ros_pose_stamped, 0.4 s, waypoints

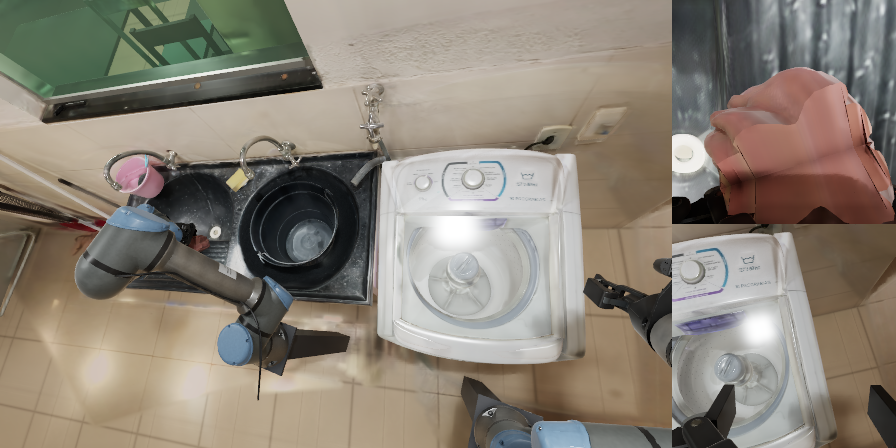R 369 -434 437, 50 2 -87, 0 -100 -2, 87. L 238 882 -49, -17 -4 -98, -96 -22 17, 72. Camera 192 -156 1120, 23 35 -91, 30 -91 -28
right_pose: {position: {x: 0.3692, y: -0.4336, z: 0.4374}, orientation: {x: -0.966, y: 0.003, z: -0.259, w: 0.012}}
right_gripper: {position: 0.0870}
left_pose: {position: {x: 0.2384, y: 0.8818, z: -0.0488}, orientation: {x: 0.781, y: -0.619, z: -0.056, w: 0.068}}
left_gripper: {position: 0.0724}

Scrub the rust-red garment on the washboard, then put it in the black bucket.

right_pose: {position: {x: 0.3687, y: -0.4343, z: 0.4381}, orientation: {x: -0.966, y: 0.002, z: -0.258, w: 0.009}}
right_gripper: {position: 0.0876}
left_pose: {position: {x: 0.2363, y: 0.8817, z: -0.0477}, orientation: {x: 0.780, y: -0.619, z: -0.056, w: 0.066}}
left_gripper: {position: 0.0325}
